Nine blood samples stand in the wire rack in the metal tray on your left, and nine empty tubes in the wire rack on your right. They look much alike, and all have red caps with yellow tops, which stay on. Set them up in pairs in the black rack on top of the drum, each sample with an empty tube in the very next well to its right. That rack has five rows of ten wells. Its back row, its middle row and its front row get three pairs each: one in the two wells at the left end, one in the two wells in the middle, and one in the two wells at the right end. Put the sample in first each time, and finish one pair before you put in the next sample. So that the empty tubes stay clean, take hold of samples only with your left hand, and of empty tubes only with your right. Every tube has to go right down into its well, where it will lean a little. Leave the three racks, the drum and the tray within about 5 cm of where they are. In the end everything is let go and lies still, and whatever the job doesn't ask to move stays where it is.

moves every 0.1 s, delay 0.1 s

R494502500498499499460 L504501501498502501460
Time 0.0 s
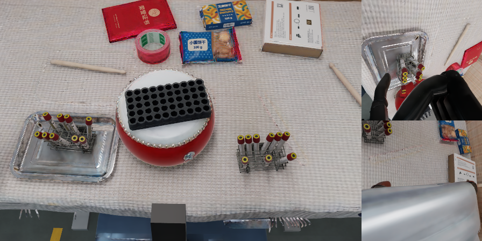C559 R603633341451569554511444582106e617568260 L394643342543579544494454589104e377569265

R488504501496497498460 L508502502497503502460
R472508502490493497460 L518503506493507504460
R460512503486491495468 L526506508490511506469
R447515504482488493480 L535506512487515509481
R441518504479487492500 L540508513485517510500
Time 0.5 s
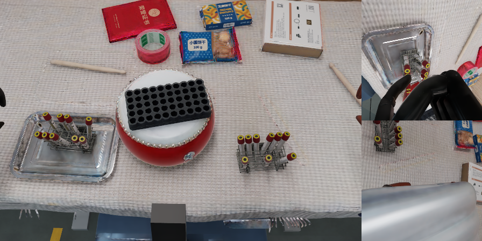C559 R589637342452579537499457590032e616562265 L402645344542586529508465593032e378563271

R437518505479488491500 L545507515484519510500
R437518505479489491500 L544508514483519511500
R435517504480490491500 L544508514483519511500
R435516504481491490500 L544508514483519511500
R434516502482494490500 L543507515484518511500
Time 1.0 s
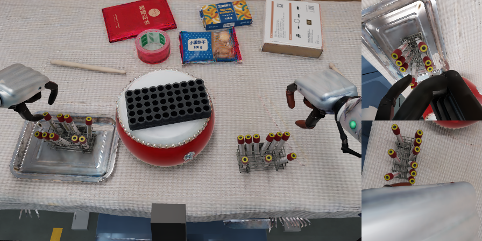C559 R559647344466594497474493596031e607552287 L424650351528595490541497591030e386548288

R435514500484495488500 L540506515486517510500
R445512498487496489500 L533505512489514508500
R454509498490497491500 L527505510491512508500
R471506499494499494500 L518504507494508505500
R480503498496499496500 L511502506497506504500
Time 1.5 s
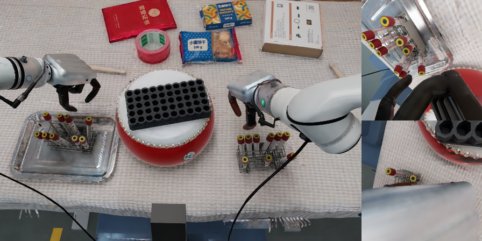C559 R531653345485595473468521593031e578548313 L442653357509593464561524576030e398542302

R492502499498500498500 L503502502499503503500
R496501499
hold
hold
hold
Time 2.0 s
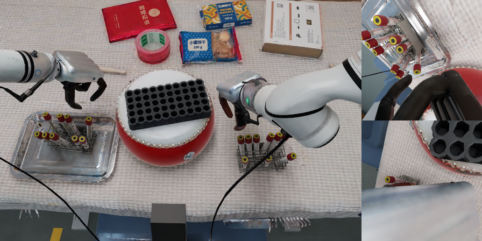C559 R529653344487595472469523592031e573547315 L443654357506593463562526574030e400543304

hold
L502502496
L503504492
L505507487
L504509486
L503510488
L501511492
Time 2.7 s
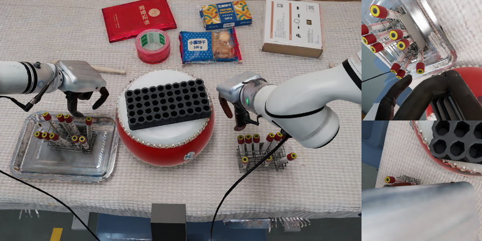C559 R529653344487595472469523592031e573547315 L444657352505593463562526574030e401543305

L500507497
L500506498
L498507500
L497508499
L497506500
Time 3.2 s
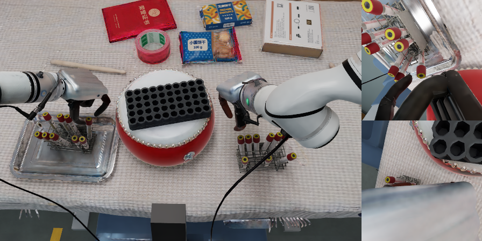C559 R529653344487595472469523592031e573547315 L444661351506592462562526574030e401546306

L498505500
L497506500
L497506500
L498504500
L499502500
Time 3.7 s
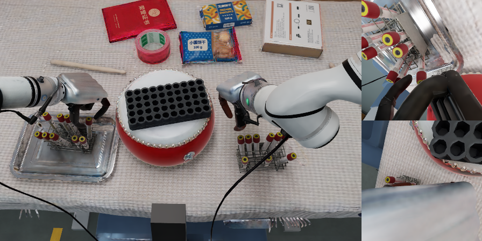C559 R529653344487595472469523592031e573547315 L443663350506592462562526574030e401548307

L499501501500500500470
L499500501500500500470
L498500501500500500490
L498500501500500500490
L499500501500500500490
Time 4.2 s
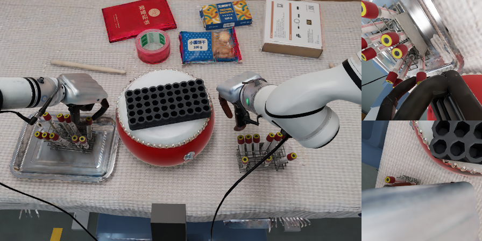C559 R529653344487595472469523592030e573547315 L443664350506592462562526574014e400548306

hold
hold
L498493500503500496490
L498487499506500492490
L498478501505500495490
L501472503
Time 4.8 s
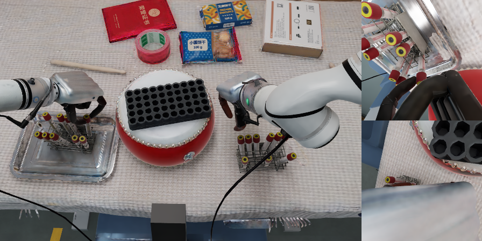C559 R529653344487595472469523592030e573547315 L442659350512593467564519575014e397546302

L505463506
L507460506501501499490
L518452507502502497490
L526446507504503496490
L537447507506504493490
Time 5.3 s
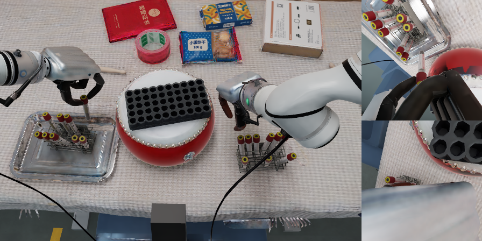C559 R529653344487595472469523592030e573547315 L448641352516593468564515575014e398535298

L541453507506504491490
L540467505505503490490
L537478505506503489490
L527492502503502491490
L519499500501502494490
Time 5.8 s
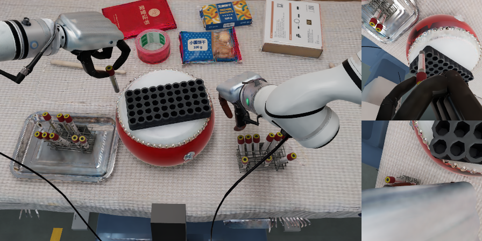C559 R529653344487595472469523592030e573547315 L465623356528593476569498572014e400529295

L508502500501501497490
L504500500
hold
hold
hold
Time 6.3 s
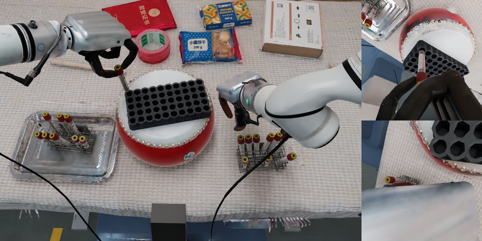C559 R529653344487595472469523592030e573547315 L469623356532592477570494571014e399531297

R502502497 L501503499502500500490
R504503493 L501506499504500500490
R508507489 L501511498
R510510487 L502514498
R509513489 L501514499
R507513493 L501511500
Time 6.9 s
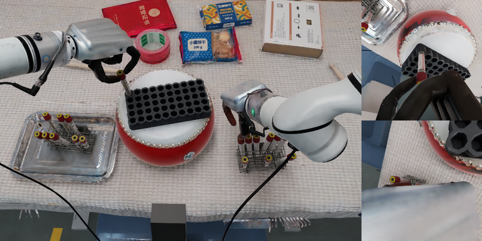C559 R532656340487595472469523592030e575551315 L469628356531593480570491571014e399535299

R505509497 L500506501
R504508498 L500503501
R503508499
R503509499
R502506500
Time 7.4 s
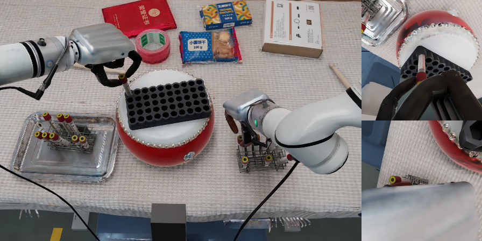C559 R533661338487595472469523592030e576556315 L469630356532593480570491571014e399537300

R502505499
R503506499
R503506499
R503504500
R502502500
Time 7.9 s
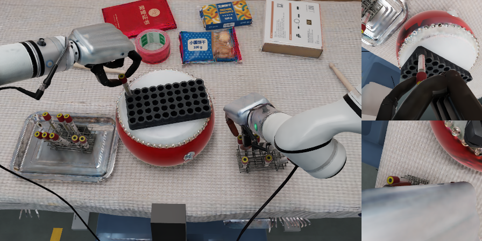C559 R534664338487595472469523592030e576559315 L469630356532593480570491571014e399537301

R502502500500500499471
R501501500500500500471
R501501501500500500491
R502501500500500500491
R502500500500500499491
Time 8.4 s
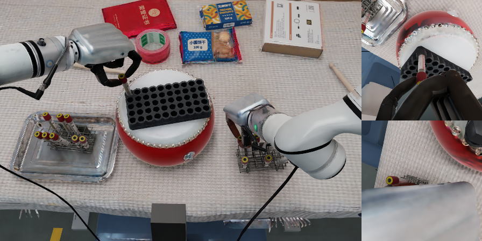C559 R533664338487595472469523592013e577559315 L469630356532593480570491571014e399537301

hold
hold
hold
hold
R501493501500501504491 L500500500500500500525
R501486502500501508491 L500500500500500500525
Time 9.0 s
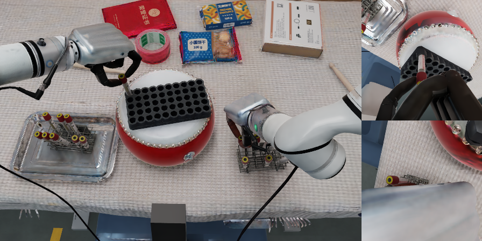C559 R534664338486595472469523592013e577558315 L469630356532593480570491571014e399537300

R499476506500501507491 L502496497501498498517
R496469507500500504491 L504492494501497496505
R490459510499499503491 L500486493501495492500
R486453511498498503491 L494482495503493491500
R477443516499495503491 L477490497501490492500
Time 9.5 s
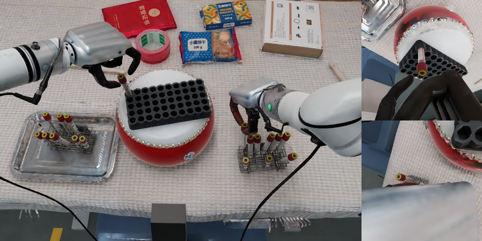C559 R533649340479593470468523592013e581543309 L469626354539591484565485574028e397537298

R470439517499492502491 L465500498498489492500
R458441520501488502491 L454520500494489496500
R451448518502485502491 L451533501492490500500
R440466515503482506491 L453543500489491502500
R432481514504481509491 L457546499487492503500
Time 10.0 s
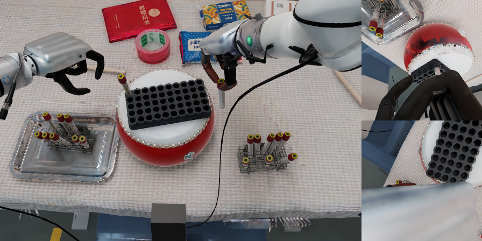C559 R516623350483593467450520584013e572520300 L450633354550585485549487586028e390541292

R431498510505480510491 L460546499486493504500
R430505509506480512491 L463544499487494504500
R442510507504483512491 L470536500489496504500
R452509505504486510491 L477529500491497504500
R468507503503491507491 L486519501495499503500
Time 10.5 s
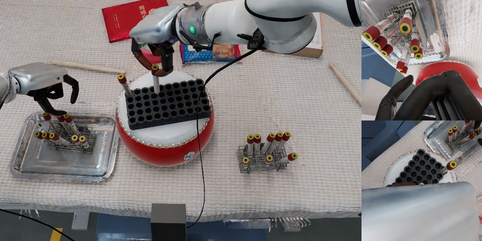C559 R484622355476592469424502565013e569534311 L432654354548583472538509592028e390548295

R478504500501494505491 L491513499496499501500
R490501501501497502491 L497505499
R495499500
R497498499
R497498499
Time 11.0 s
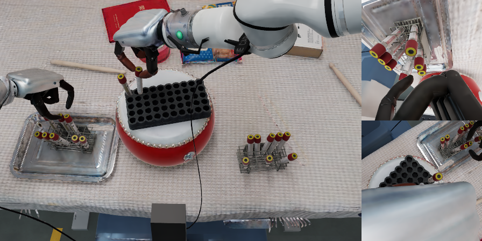C559 R478624356474592469420497559013e569543314 L428658354548582469536514592028e391551297

R497498499
R497498500
R498499500
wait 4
R499500502 L501503500
R498501505 L501506500
R498503504 L502510498
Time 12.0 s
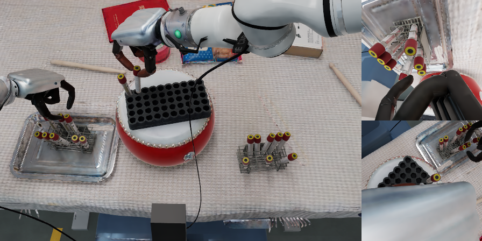C559 R477624357473592470419496559013e569543315 L429658354547582469536514592028e391551297

R499506502 L501512498
R500505501 L501508498
R501507501 L501505499
R501508500 L501505500
R500509499 L501506499
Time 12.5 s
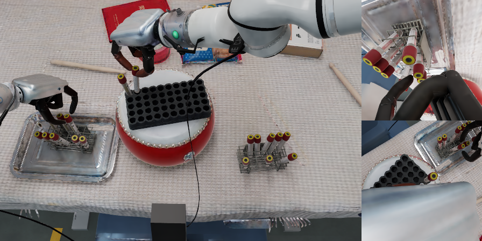C559 R476626358474591469419496559013e568545315 L430662353547582469536514592028e390554297

R500505501 L500504500
R501505501
R500505501
R500507500
R500504500 L500501500501500500469
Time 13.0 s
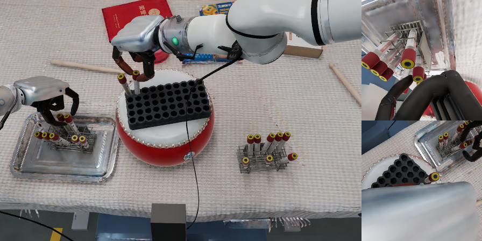C559 R475629357474591469419496559013e568548316 L430664353547582469536514592028e390555297

R501503500 L500501500501500501469
L500501500500500500489
L500500499500500500489
L500501500500501501489
L500500499
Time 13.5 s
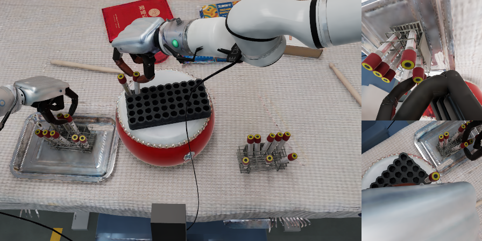C559 R476630358474591469419496559013e568549316 L430664353547583469536513592015e390556297

hold
hold
hold
hold
R500500500500500499526 L500494499504500503490
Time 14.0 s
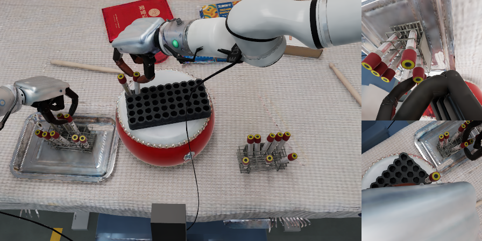C559 R476630358474592470419496559013e568549316 L430664353547583469536514592015e390555297

R500499500500500499526 L501488499508500505490
R500494500501503501517 L501479501505498501490
R501489500501505503506 L499473504
R507482498502509505500 L498467507
R515478498503513506500 L501464507
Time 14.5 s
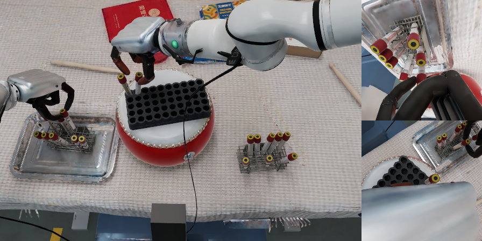C559 R476626356468591472423493564029e571548315 L429654353543587475536509593015e389547293

R532488495503515504500 L514457504500502499490
R546499494502516502500 L525452501499504498490
R557511492499515499500 L539453498500506497490
R561516492498514497500 L545458496501507497490
R563524490496513494500 L553464494501507496490
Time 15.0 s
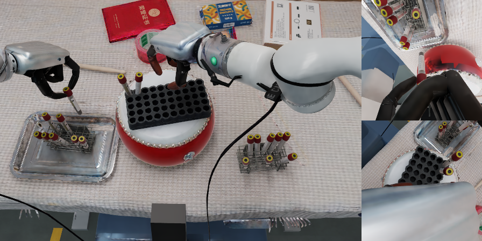C559 R495626352460590481440490579029e583549310 L441635352545585471541509591015e394532291

R561529488494512493500 L555468495501508497490
R557533486493511492500 L559475497502509497490
R555537485493510491500 L561479499505510498490
R549540483492509490500 L561489504506510498490
R545543483491509489500 L559496509508511499490
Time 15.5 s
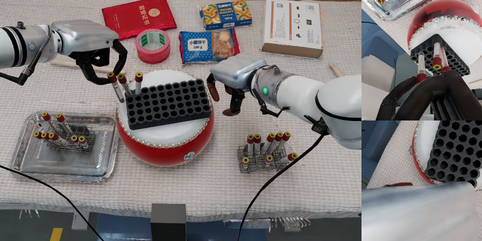C559 R524642345469593479456506590029e593551304 L468622351542585469555503583015e402526295

R534538484492507491500 L544503516509510500490
R528532487494506493500 L532505521509508501490
R518521492496503495500 L517505518506505502490
R512514494497502496500 L512502512504503501490
R505506498 L505501506
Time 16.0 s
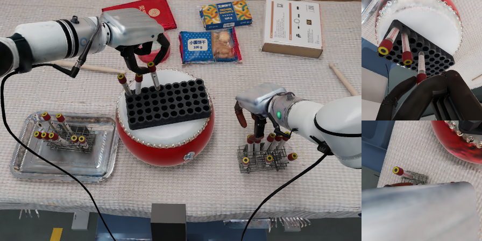C559 R538657339478593472467520592029e594556305 L485624359536590475567494574015e412530306

R502503498 L503500502
hold
L501499501
hold
hold
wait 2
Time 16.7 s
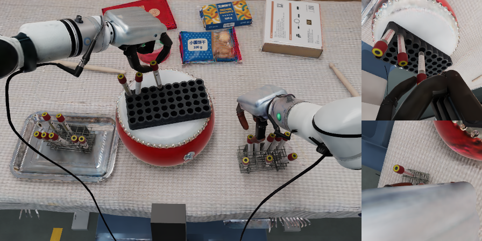C559 R539658339479593471468521592029e593557305 L486624360536590476567493574015e413531307

R501503500 L500503501502500500490
R501506499 L500506501503500501490
R502508499 L500510499
R502508499 L502509499
R501507499 L501509500
R500505499 L500507500
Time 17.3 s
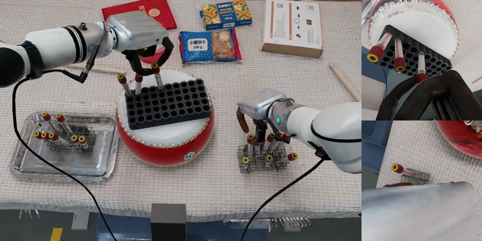C559 R539661338479593471468522592029e593559305 L486627360535591479567491573015e414533309

R501505500 L499507500
R502505500 L499507500
R501506499 L499507500
R501504499 L500505500
R501502500 L499503500
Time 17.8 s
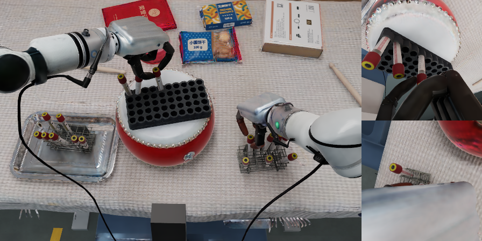C559 R539663338479593471467522592029e594562305 L486630360535591479567492573015e414536311

R501501501501500501468
R500501501500500501468
R500501500500501500490
R500500500500501500490
R500500499500500500490
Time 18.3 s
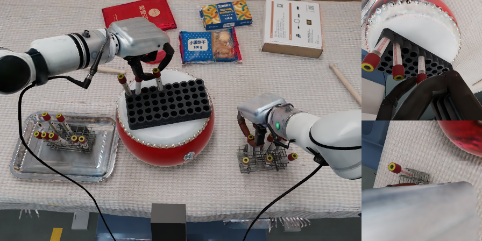C559 R540664338479593471468521592014e594563305 L486630360535591479567492574015e414536311

hold
hold
hold
R501494501500501502490 L500499500501500500524
R501488502500501505490 L500499500501500500524
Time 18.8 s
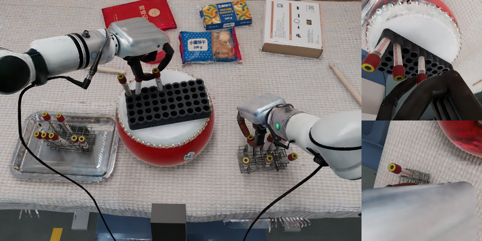C559 R539664338478593471468521592014e594562305 L486630360535591479567491573015e414536311

R500478506501500504490 L501492499499499500516
R499472507 L501485498498498499505
R496465509501499502490 L490477499497497498500
R494461510 L477474498496496498500
R485453514501497502490 L454488500495496499500
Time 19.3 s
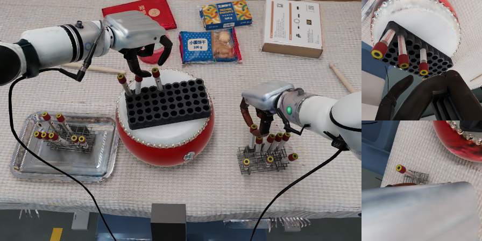C559 R539651339473592471467520592014e595549301 L484624359538589476565493576028e411532307

R476447517501495503490 L439502499494497499500
R466446521502492504490 L428523500495498501500
R461450522503490503490 L430533500497500502500
R452459522504487504490 L436543496497502501500
R448468522505486505490 L440547493497503501500
